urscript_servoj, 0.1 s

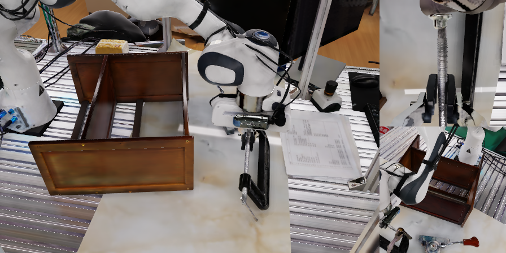R joints -11 45 4 -83 -4 129 -53, 721 -103 99, 0 -1 -100, 100 1 0, 11. Camera 695 -801 782, -14 73 -67, 98 19 0
servoj([-0.1898, 0.7770, 0.0647, -1.4511, -0.0638, 2.2439, -0.9174])
rq_move(219)

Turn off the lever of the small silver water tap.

servoj([-0.1968, 0.7911, 0.0610, -1.5554, -0.0620, 2.2860, -0.9150])
rq_move(255)
